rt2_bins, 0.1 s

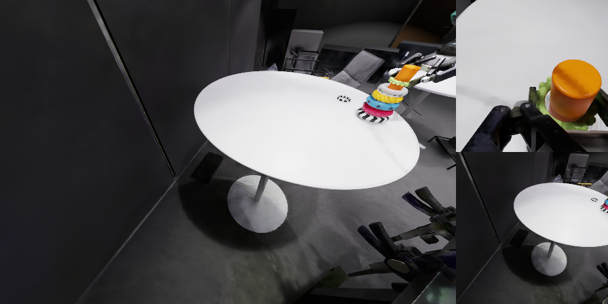R 561 -268 151, 25 78 -57, 95 -33 -3, 64. Camera 351 492 328, 62 -30 -73, -43 -90 1

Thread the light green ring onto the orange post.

0 128 128 128 129 127 128 24
